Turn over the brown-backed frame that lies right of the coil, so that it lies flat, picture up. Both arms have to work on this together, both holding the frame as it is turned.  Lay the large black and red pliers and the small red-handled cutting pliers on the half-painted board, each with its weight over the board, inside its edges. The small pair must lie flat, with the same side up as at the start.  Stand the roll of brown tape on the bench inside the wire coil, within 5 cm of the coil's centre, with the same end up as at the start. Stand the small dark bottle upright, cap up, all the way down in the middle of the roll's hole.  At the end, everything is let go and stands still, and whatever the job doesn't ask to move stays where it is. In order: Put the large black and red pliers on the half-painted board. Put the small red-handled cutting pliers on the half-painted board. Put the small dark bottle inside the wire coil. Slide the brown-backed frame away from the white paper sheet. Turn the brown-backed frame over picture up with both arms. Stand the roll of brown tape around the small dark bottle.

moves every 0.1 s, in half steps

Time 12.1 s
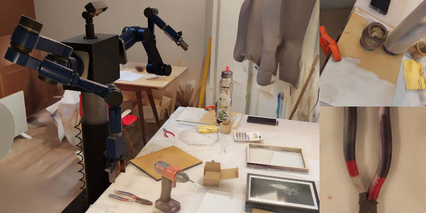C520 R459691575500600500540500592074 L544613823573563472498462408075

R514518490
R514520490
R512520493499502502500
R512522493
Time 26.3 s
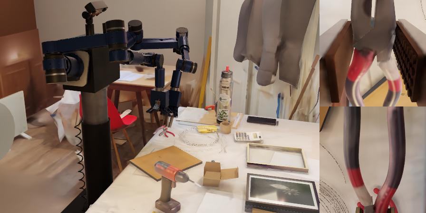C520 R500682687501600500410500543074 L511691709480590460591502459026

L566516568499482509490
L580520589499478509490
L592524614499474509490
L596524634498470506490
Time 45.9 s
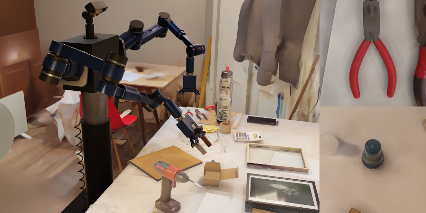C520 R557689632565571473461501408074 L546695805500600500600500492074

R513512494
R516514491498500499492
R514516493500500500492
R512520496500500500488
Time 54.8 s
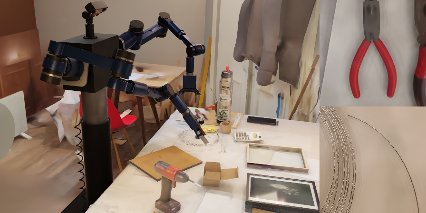C520 R559699674555583504498507400074 L546695805500600500600500492074

R496504303505582532500
R475494320506582530500
R458488350508578527500
R446482382509568525500
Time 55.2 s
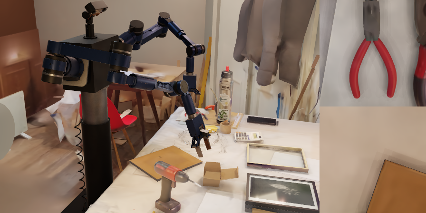C520 R552698638530594483440504420074 L546695805500600500600500492074

R450478416510556521500
R460480445506542516500
R478486471503522509500
R494494491501508503500
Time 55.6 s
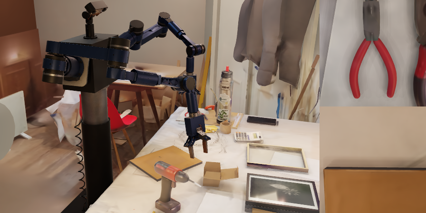C520 R545695628515597481421500439074 L546695805500600500600500492074

hold
hold
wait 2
R497510501
R494520501
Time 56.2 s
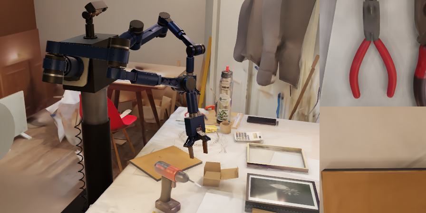C520 R544695627514597480420500440074 L546695805500600500600500492074

R494524501
R497524501
R497524501
R497524501
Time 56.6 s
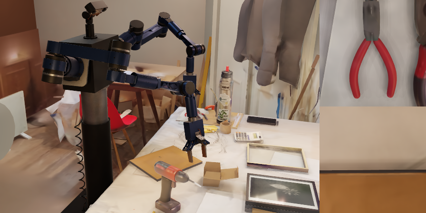C520 R544700628514597480420500439074 L546695805500600500600500492074

R497524501
R497524501
R500524500
R500522500
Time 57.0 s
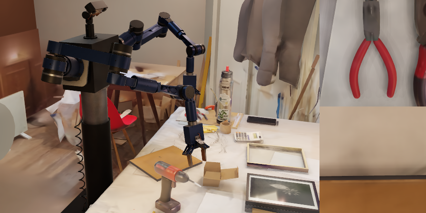C520 R543705628514597480420500440074 L546695805500600500600500492074

R498520499
R500516500
R498514503
R496514507
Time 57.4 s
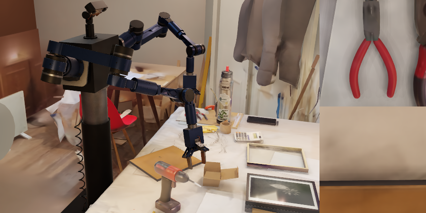C520 R543709628514597480420500439074 L546695805500600500600500492074

R494510506
R493506507
R494502508
R494500508
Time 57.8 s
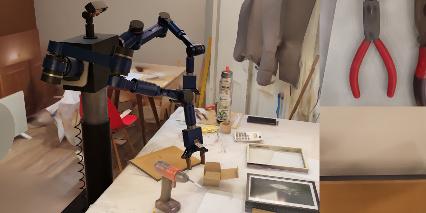C520 R542710629514597480420500440074 L546695805500600500600500492074

R496500514500496500500
R494500523500490500500
R492500526502488501500
R493500524502488501500
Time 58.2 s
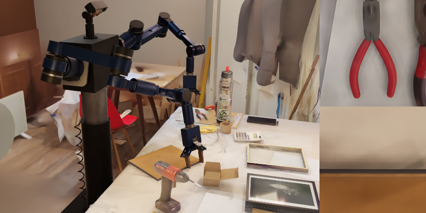C520 R541710633516597481424500435074 L546695805500600500600500492074

R493500524500488500500
R491500525500488500500
R492500523500488500500
R492500523500488500500
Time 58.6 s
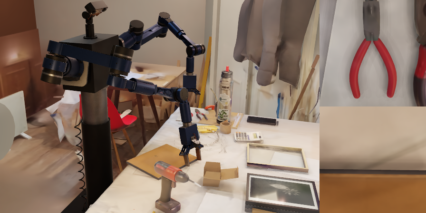C520 R540710638517597483431500428074 L546695805500600500600500492074

R491502525500488500500
R490502527500488500500
R489500524500488500500
R488500521500488500500
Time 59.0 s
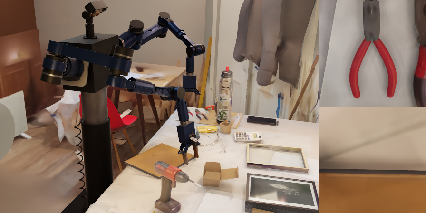C520 R538710644519597485437500422074 L546695805500600500600500492074

R487500523500488500500
R488500521500488500500
R488500521500488500500
R487500523500488500500
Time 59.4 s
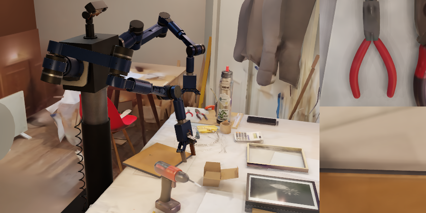C520 R535709649521597486445500417074 L546695805500600500600500492074

R485500523500488500500
R486500522500488500500
R487500520500488500500
R484502521500488500500
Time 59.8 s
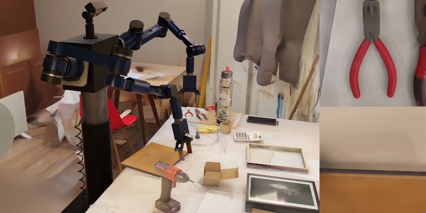C520 R532709653522597488452500412074 L546695805500600500600500492074

R484502521500488500500
R484500521500488500500
R484500521500488500500
R483500518500488500500
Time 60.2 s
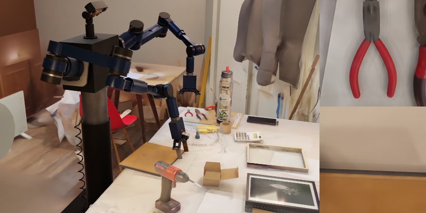C520 R529709658523597490460500408074 L546695805500600500600500492074

R482500519500488500500
R482500519500488500500
R481502518500488500500
R482502517500488500500
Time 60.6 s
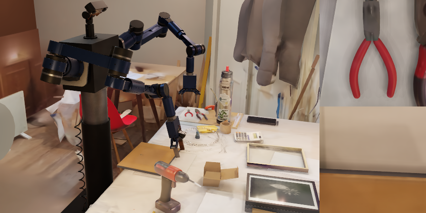C520 R525710662524597492469500405074 L546695805500600500600500492074

R481500518499488502500
R479500517499488502500
R484500513500490500500
R488500511500492500500
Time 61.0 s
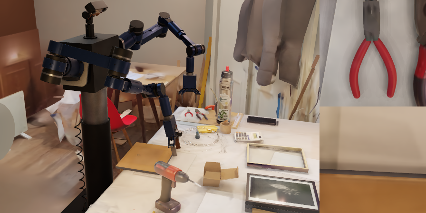C520 R522710665524597494476500403074 L546695805500600500600500492074

R490500508500494500500
R491500506500496500500
R499498502
R506494499
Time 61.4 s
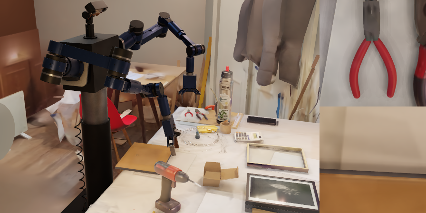C520 R520709667524597495479500402074 L546695805500600500600500492074

R508486498
R507480500
R506474499
R504472498
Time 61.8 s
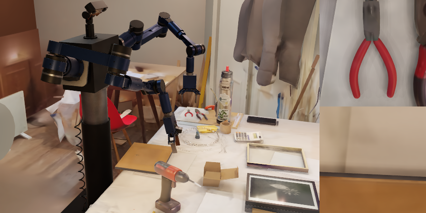C520 R522705666524597495479500402074 L546695805500600500600500492074

R503484499
R502482501500498500486
R500476500500498500486
R501484498501500498489
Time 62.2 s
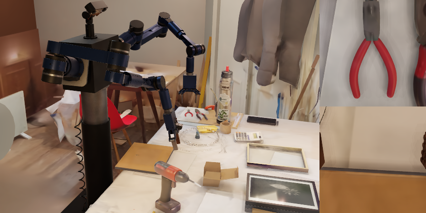C520 R522701666524597495480500402060 L546695805500600500600500492074

R501484498500500500485
R500478500500500500487
R502484501500500500491
hold
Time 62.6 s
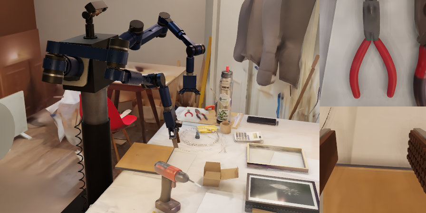C520 R521698666524597495480500402045 L546695805500600500600500492074

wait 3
R503502499501500498500
R506504502505498496500
R508508506509496494500
R511512505513492492500
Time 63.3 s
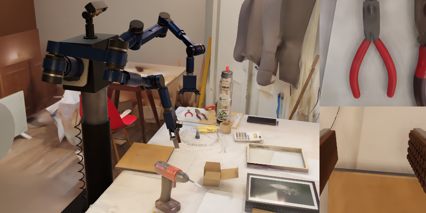C520 R523699668527596501482506402045 L546695805500600500600500492075

R511514505517490492500
R512512508519490489500
R508508510522486486500
R501504510524484485500
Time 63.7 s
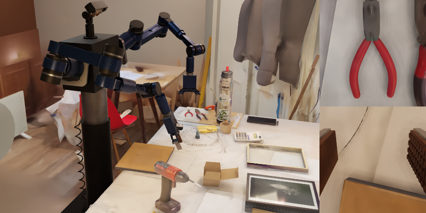C520 R525701671535591520494523403045 L546695805500600500600500492075

R495496511524484482500
R485488512525482481500
R474480514527480482500
R464472514527478482500
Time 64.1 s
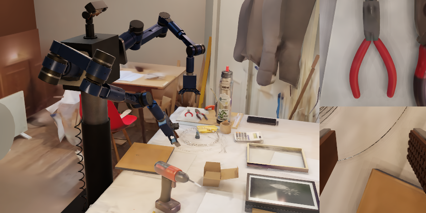C520 R522697676543579544514542410045 L546695805500600500600500492075

R454462515526478479500
R445454518526480479500
R435450519522478481500
R426444521522478481500
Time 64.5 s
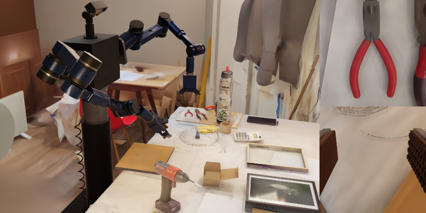C520 R509685681545561565537554424045 L546695805500600500600500492075

R425440520524480482500
R420440516521480483500
R424440517519482486500
R428446515518484488500
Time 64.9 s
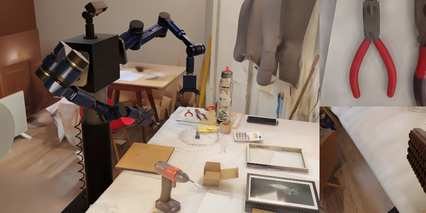C520 R493672686540543581555559441045 L546695805500600500600500492075

R436452513514486490500
R447460511512490493500
R462472506508494496500
R479484503504496498500
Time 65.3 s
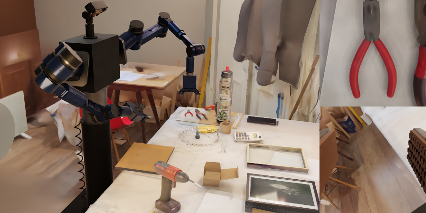C520 R482664689536535586562560450045 L546695805500600500600500492075

R493494500
hold
hold
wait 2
R498502503502500501500
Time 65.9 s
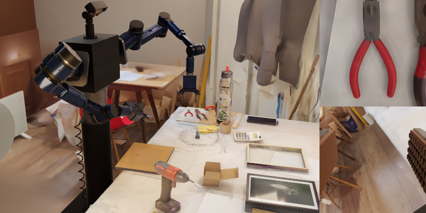C520 R482663689536535587562560450045 L546695805500600500600500492075

R490506508509500504500
R481510514518500509500
R475516519526502515500
R471518522534506518500
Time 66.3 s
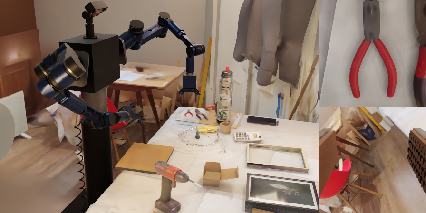C520 R477665693534522591557572461045 L546695805500600500600500492075

R472520517540510519500
R475520509543516522500
R478524500548524522500
R480530487548530522500
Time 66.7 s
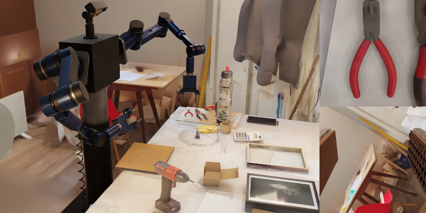C520 R472669693546496589541589482045 L546695805500600500600500492075

R481538471545538523500
R482548455542546520500
R472560441537550520500
R463566430530554520500
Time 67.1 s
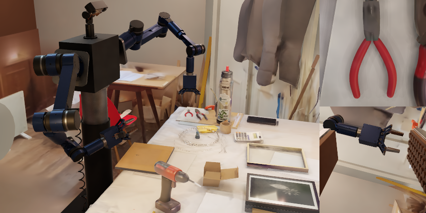C520 R468679682575481563525597499045 L546695805500600500600500492075

R448576422523558523500
R438572423517558521500
R426570424511554519500
R419562434504548519500
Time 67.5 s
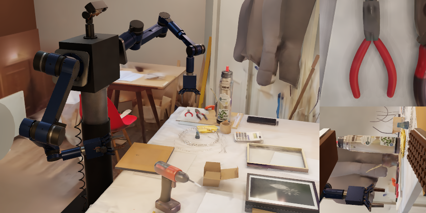C520 R455694664596489524511599503045 L546695805500600500600500492075

R416554442499544519500
R427540454500534514500
R442528468499526512500
R465516484497514508500
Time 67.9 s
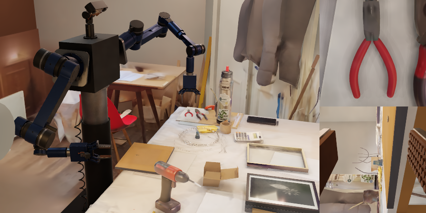C520 R441701655600499501501600501045 L546695805500600500600500492075

R486506496
R497502498
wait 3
R509506501
R518512502
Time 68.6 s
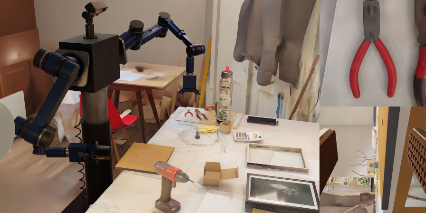C520 R441703654600500500500600500045 L546695805500600500600500492075

R522512500501500498495
R522512500501500498495
R521512502500500500493
R523510501
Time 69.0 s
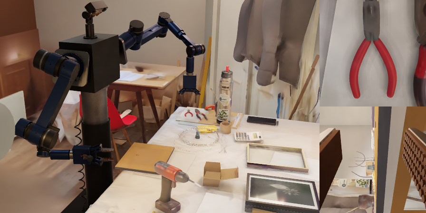C520 R446706654600499500501600500039 L546695805500600500600500492075

R524508499500500500495
R523508501
R523506501500500500494
R526504501
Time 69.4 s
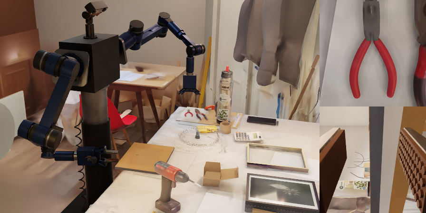C520 R451707654600500500500600500033 L546695805500600500600500492075

R526504501
R526502501
R524500499
R524500499
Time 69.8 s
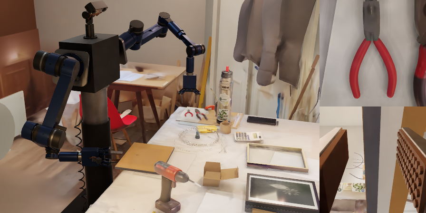C520 R456708654600500500500600500032 L546695805500600500600500492075

R524500499
R524500499
R514500500
R512498501
